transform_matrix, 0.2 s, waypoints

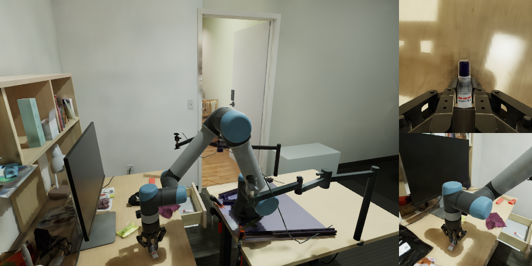R 532 118 35, 0 0 -100, -98 -21 0, 18. Camera 556 931 813, -27 -91 -30, -96 29 0
matrix: 0.207 -0.978 -0.003 0.532 -0.978 -0.207 0.005 0.118 -0.005 0.002 -1.000 0.035; gripper: 0.018

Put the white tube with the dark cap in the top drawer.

matrix: 0.209 -0.978 0.003 0.533 -0.978 -0.209 0.005 0.118 -0.004 -0.004 -1.000 0.054; gripper: 0.000
